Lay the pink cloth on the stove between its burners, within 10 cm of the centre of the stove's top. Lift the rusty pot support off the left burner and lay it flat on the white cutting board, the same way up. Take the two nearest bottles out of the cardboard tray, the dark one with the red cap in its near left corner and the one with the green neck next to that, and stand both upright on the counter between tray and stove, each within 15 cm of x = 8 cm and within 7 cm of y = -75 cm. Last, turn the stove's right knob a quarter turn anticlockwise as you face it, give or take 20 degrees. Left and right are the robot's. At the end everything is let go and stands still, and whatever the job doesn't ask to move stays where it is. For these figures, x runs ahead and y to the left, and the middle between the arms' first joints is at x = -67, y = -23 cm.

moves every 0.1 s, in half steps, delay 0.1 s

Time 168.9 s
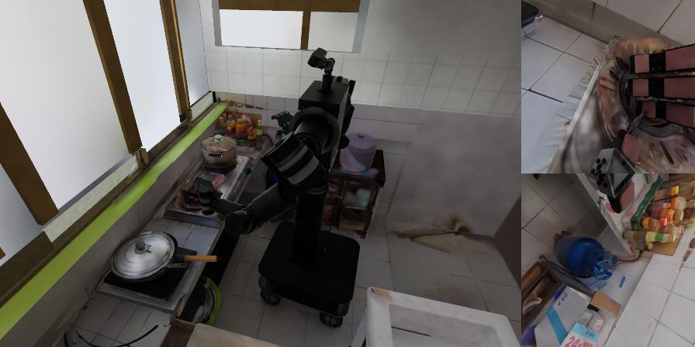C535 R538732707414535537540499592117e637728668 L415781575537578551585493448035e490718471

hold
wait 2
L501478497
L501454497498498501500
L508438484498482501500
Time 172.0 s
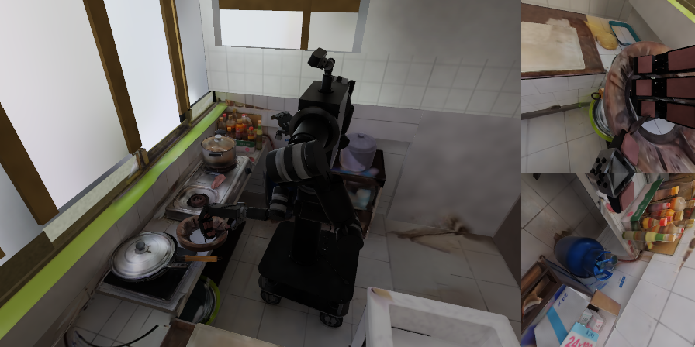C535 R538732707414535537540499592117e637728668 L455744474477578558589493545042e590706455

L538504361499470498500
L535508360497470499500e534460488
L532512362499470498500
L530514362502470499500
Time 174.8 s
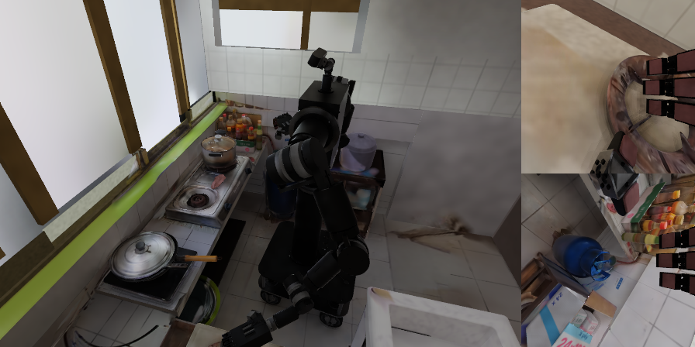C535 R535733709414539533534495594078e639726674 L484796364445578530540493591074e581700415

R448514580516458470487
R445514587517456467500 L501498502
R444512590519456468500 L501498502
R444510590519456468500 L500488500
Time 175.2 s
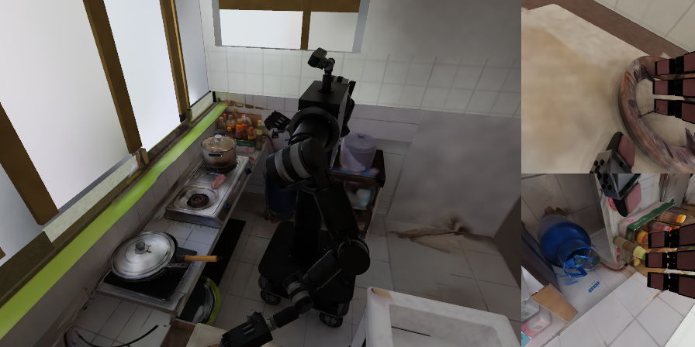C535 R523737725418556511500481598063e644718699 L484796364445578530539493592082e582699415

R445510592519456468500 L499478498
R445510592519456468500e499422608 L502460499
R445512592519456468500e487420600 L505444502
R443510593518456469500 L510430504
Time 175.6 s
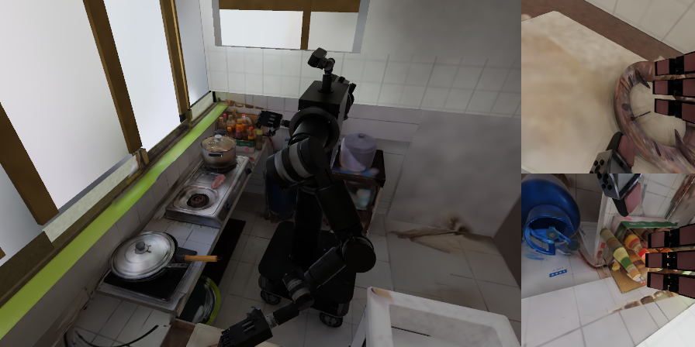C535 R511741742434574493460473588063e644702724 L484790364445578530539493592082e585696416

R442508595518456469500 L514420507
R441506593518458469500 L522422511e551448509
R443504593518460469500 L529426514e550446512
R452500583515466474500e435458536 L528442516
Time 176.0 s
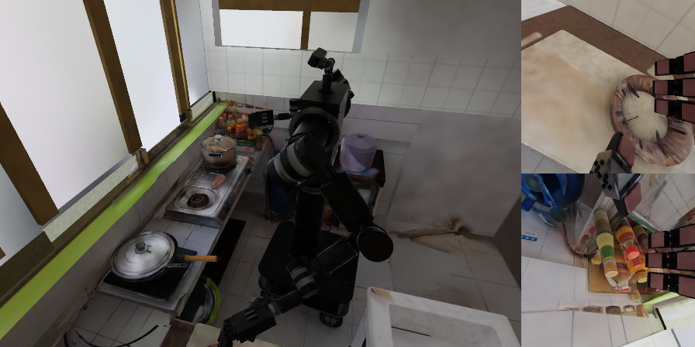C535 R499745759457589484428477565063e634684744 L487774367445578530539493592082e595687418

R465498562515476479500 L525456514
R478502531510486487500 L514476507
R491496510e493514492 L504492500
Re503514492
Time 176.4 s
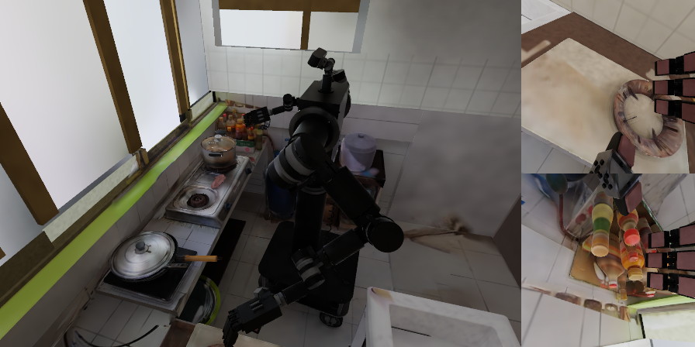C535 R493745769470594485417481552063e624680748 L491767369445578530539493592082e601681421

hold
hold
hold
hold
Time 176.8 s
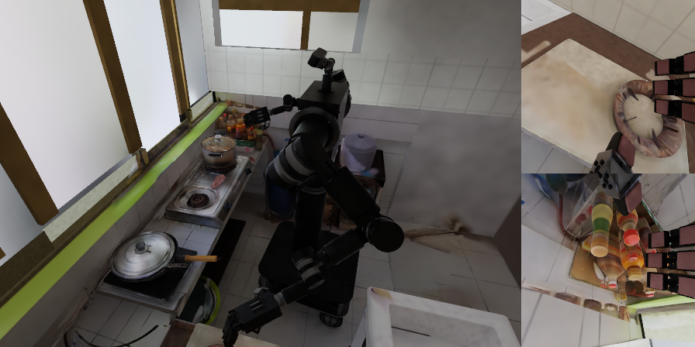C535 R493745769470594485417481552063e624681747 L491766369445578529539493592082e601681421

hold
R487512516
R472526531
R466532533
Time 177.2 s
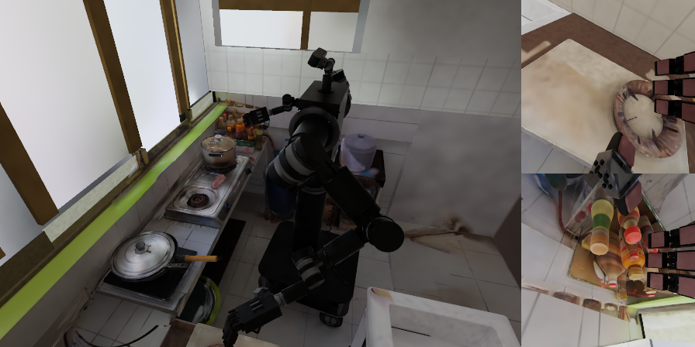C535 R491747772470594486417481552063e622683746 L491766369445578529539493592082e601681421

R464534534e446548468
R469534526e451548464
R476536516
R482530509
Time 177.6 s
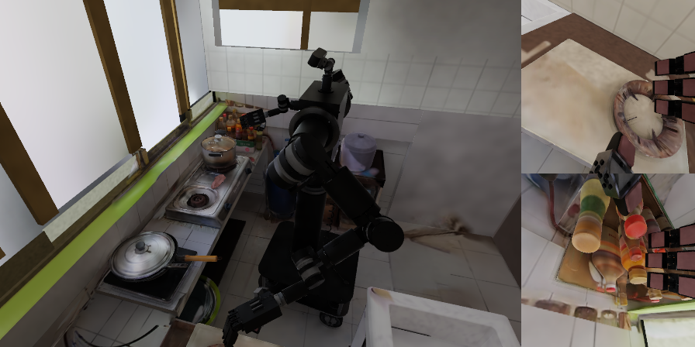C535 R484754779470594486417481552063e612691741 L491766369445578529539493592082e601681421

R485526506
R491514504
R497504499
hold
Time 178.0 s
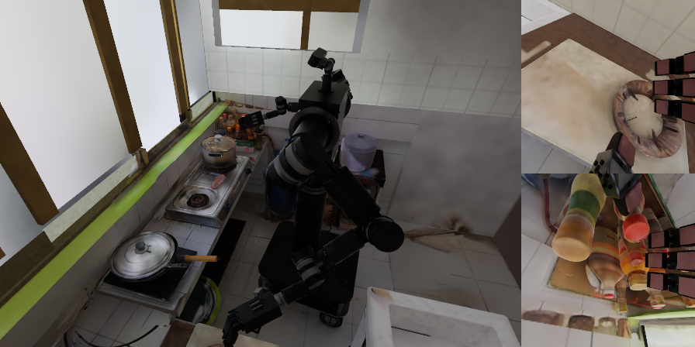C535 R482758780470594485417481552063e607693739 L491766369445578529539493592082e601681421

hold
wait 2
R500500500500500500460
R500500500500500500460
R500500500500500500490
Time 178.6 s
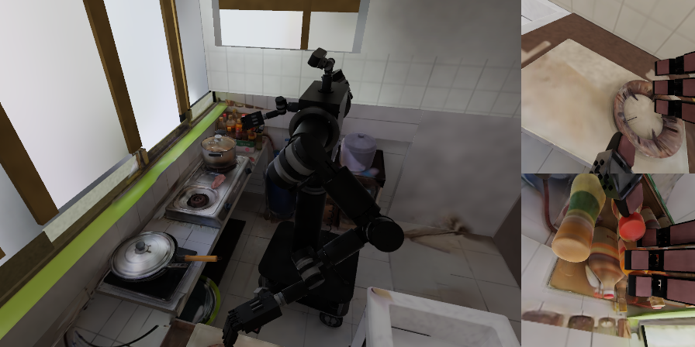C535 R482758780470594485417481552024e607694739 L491766369445578529539493592082e601681421

R500500500500500500490
hold
hold
hold
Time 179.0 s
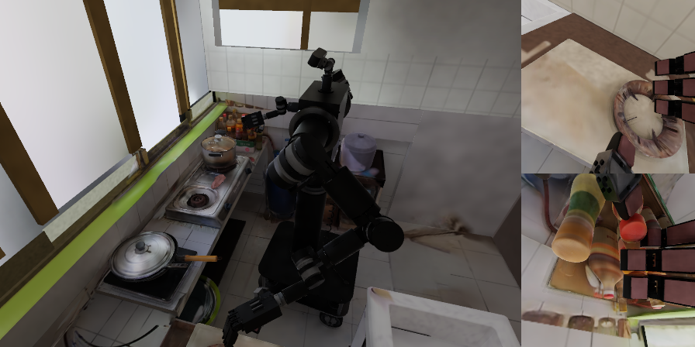C535 R482758780470594485417481552013e607693739 L491766369445578529539493592082e601681421

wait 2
R500482500
R500462500
R499438503
R499424503e521482513
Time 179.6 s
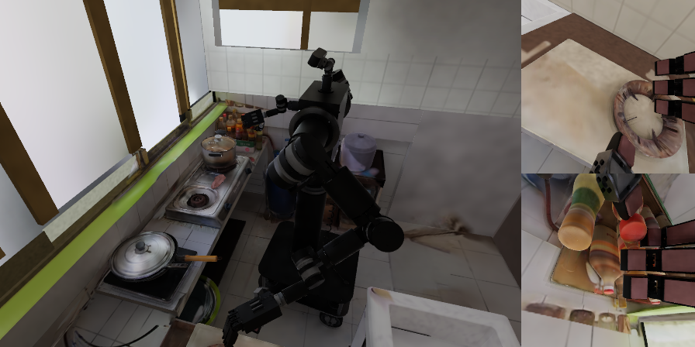C535 R482753780470594484417482552013e609691741 L491766369445578529539493592082e601681421

R500402504e521480515
R501388502
R500394504
R500410504
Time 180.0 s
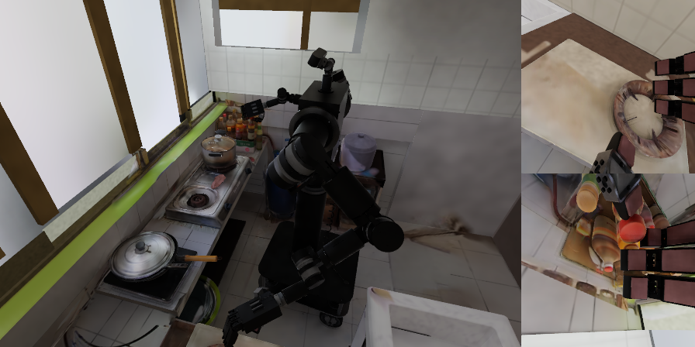C535 R482732780470594484417482553013e613686744 L491766369445578529539493592082e601681421

R499450503e500500500
R499486503e497512493
hold
hold
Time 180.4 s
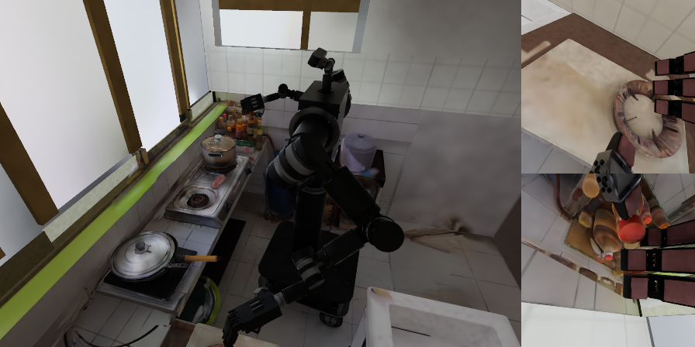C535 R482724780470594485417481552013e613684745 L491766369445578529539493592082e601681421

hold
R496502469501490502500
R493504440501482502500
R492510412498478501500
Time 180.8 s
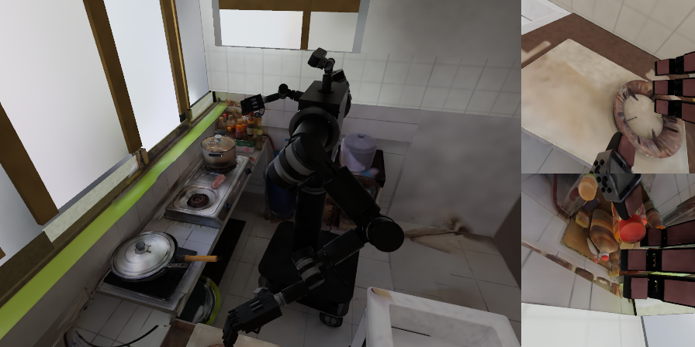C535 R481724776470594484414480548013e614685745 L491766369445578529539493592082e601681421

R490510392498472501500e498524484
R490526392499474498500e493532479
R489540399500478500500
R492562417500486500500
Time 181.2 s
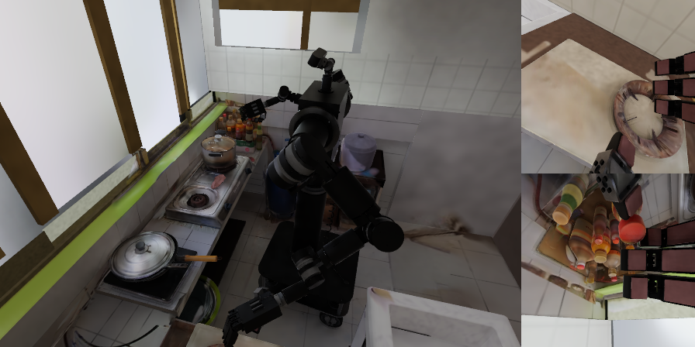C535 R479728754473594479407481531013e613689742 L491766369445578529539493592082e601681421

R494578433497494499500
R496588443
R497590450
R498580464
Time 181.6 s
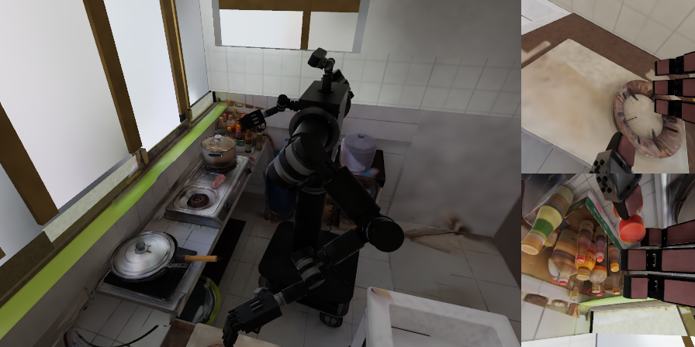C535 R477744741474594477406480527013e613696737 L491766369445578529539493592082e601681421

R499566477
R499550487
R500538494
R501518497
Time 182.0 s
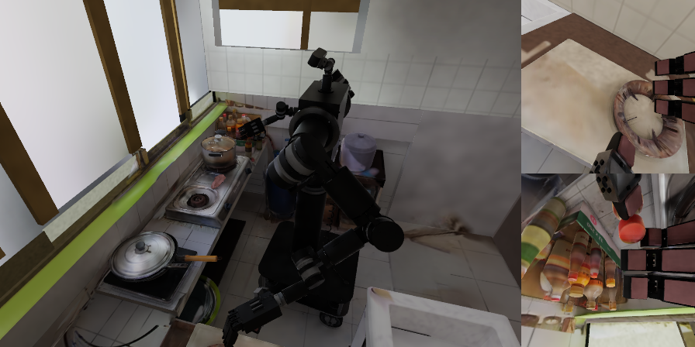C535 R477757737474594477406481527013e611701732 L491766369445578529539493592082e601681421

R502504499
hold
hold
hold
R500500500500500500540
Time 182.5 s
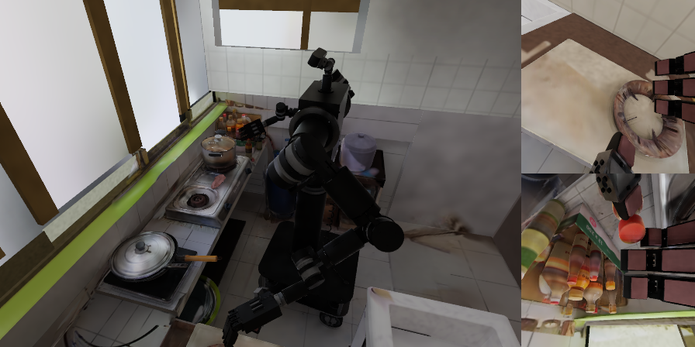C535 R477758737474594477406481527013e611702731 L491766369445578529539493592082e601681421

R500500500500500500540
R500502500500500500524
R500500500500500500510
hold
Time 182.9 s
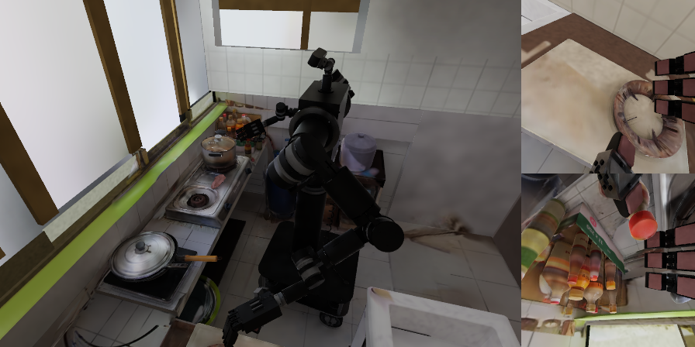C535 R477758737474594477406481527062e611702731 L491766369445578529539493592082e601681421

hold
hold
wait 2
R510482498
R521466493
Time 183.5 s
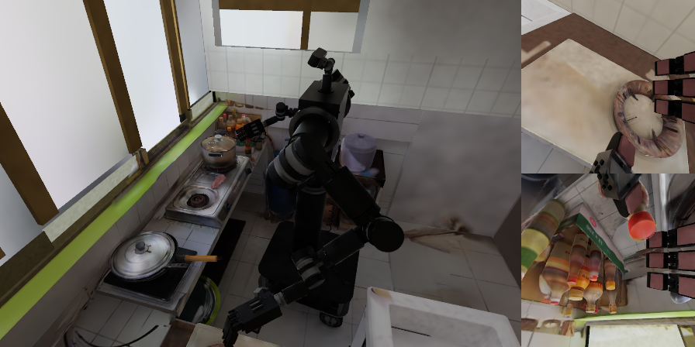C535 R478757736474594477406481527063e612701732 L491766369445578529539493592082e601681421

R527442502
R526422511
R545434551503504501500
R565452586503508501500
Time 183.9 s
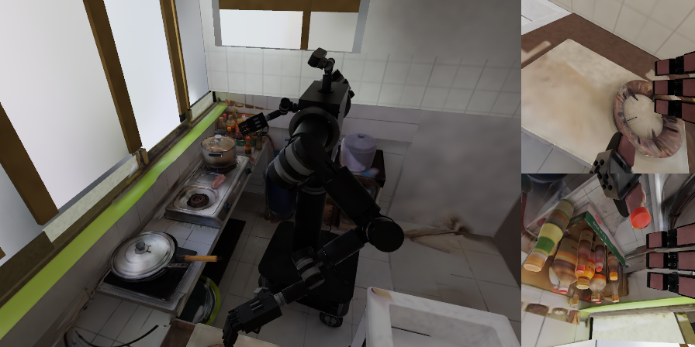C535 R484745738474594477406481527063e619696737 L491766369445578529539493592082e601681421

R577466598502512499500
R579470602502512499500
R576472601500510500500
R574472601499512498500
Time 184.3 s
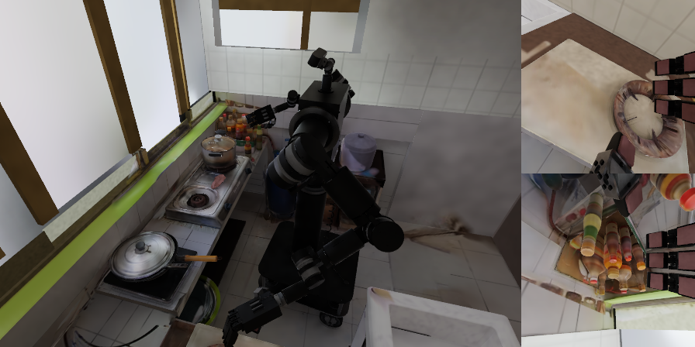C535 R499737758473594480408480534063e632688741 L491766369445578529539493592082e601681421

R561480581499510498500
R546484559500506500500
R523492530
R506498508
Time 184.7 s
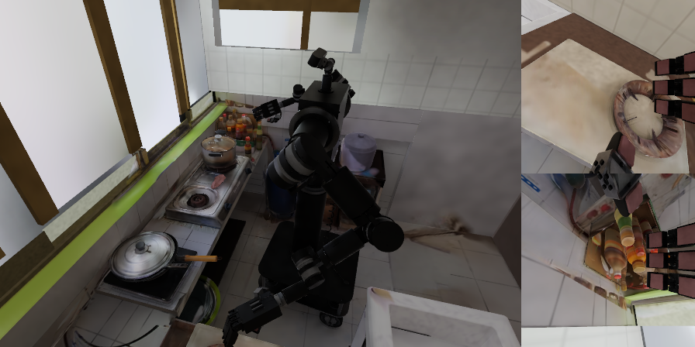C535 R510733773472594481410481539063e640683742 L491766369445578529539493592082e601681421

hold
hold
R485512515
R468524528
R461528531
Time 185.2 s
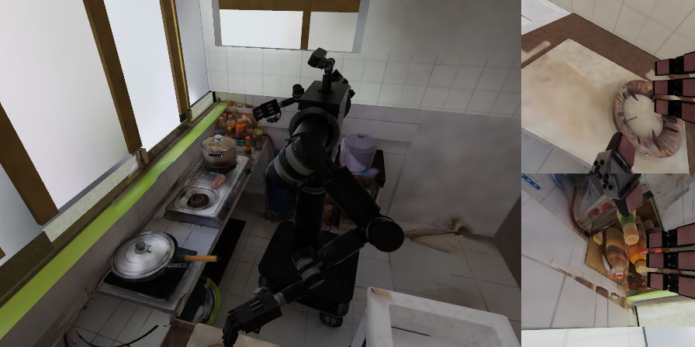C535 R509735776472594481410481539063e637684742 L491766369445578529539493592082e601681421

R461530531
R467532524
R472532516
R478528509
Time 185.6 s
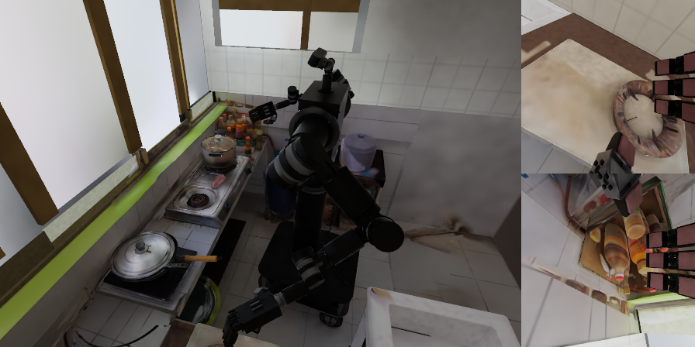C535 R502741783472594481410481539063e626689742 L491766369445578529539493592082e601681421

R483524505
R491514504
R498504501
hold
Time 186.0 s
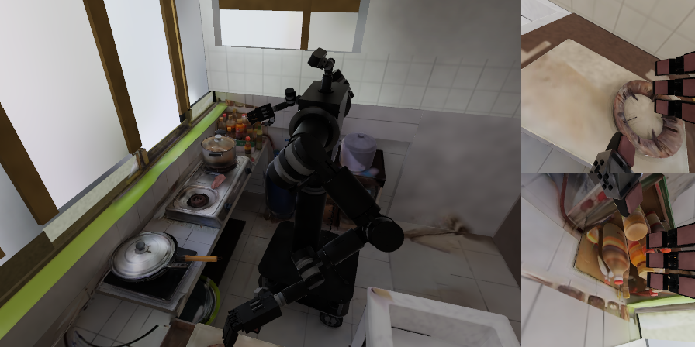C535 R499745784472594481410481539063e620690741 L491766369445578529539493592082e601681421

hold
R500500500500502500460
R500500500500502500460
R500500500500500500491
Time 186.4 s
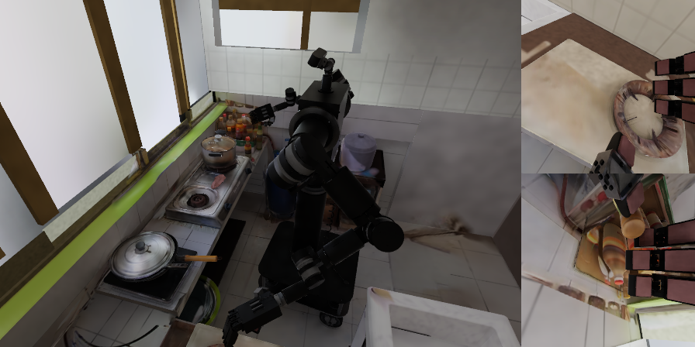C535 R499745784472594481410481540023e621691741 L491766369445578529539493592082e601681421

R500500500500500500490
hold
hold
hold
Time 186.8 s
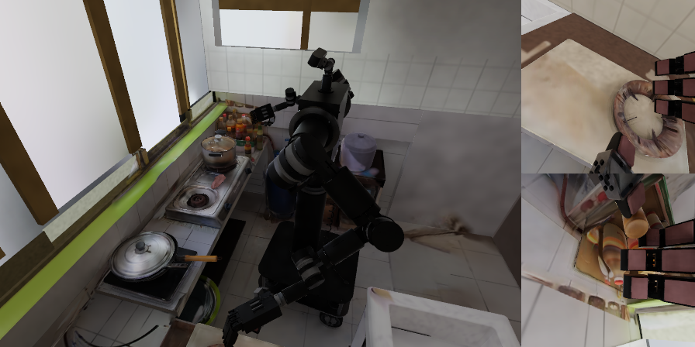C535 R499745784472594481410481540013e621690741 L491766369445578529539493592082e601681421

hold
hold
R500482500
R500462500
R498440501
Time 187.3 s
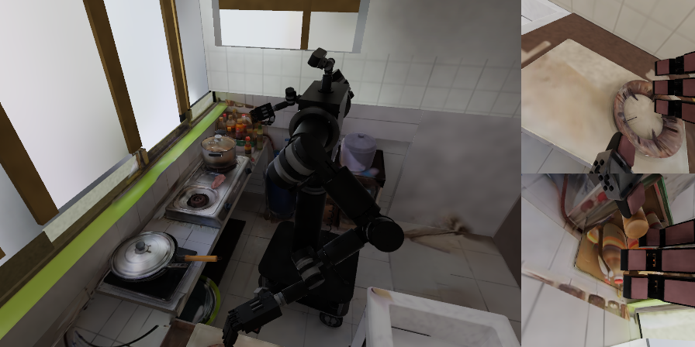C535 R499743783472594481410482540013e622689742 L491766369445578529539493592082e601681421

R499424503
R499402503
R501386502
R500396504
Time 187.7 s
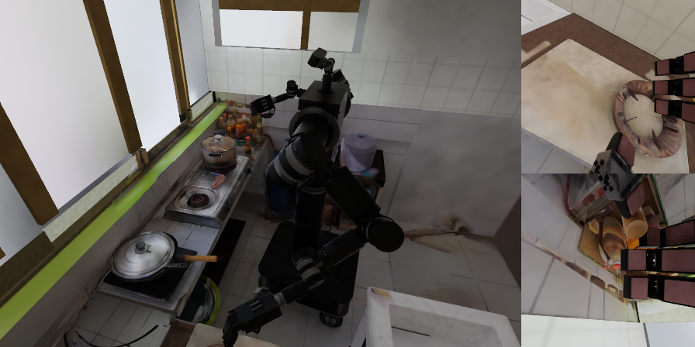C535 R499725783472594480410482540013e624684745 L491766369445578529539493592082e601681421

R500410504
R499450503
R499484503e497506497
Re498508494
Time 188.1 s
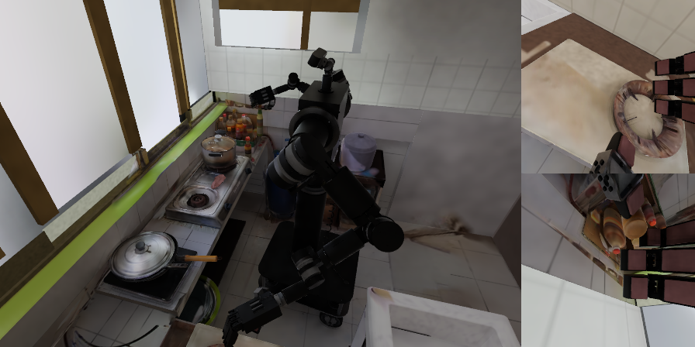C535 R499711784472594481410481540013e625680747 L491766369445578529539493592082e601681421

hold
hold
hold
hold
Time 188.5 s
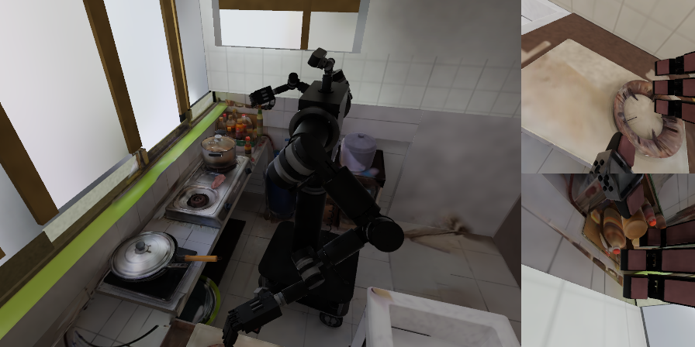C535 R499711784472594481410481540013e625680747 L491766369445578529539493592082e601681421

hold
hold
R474502478
R449502456
R423502434
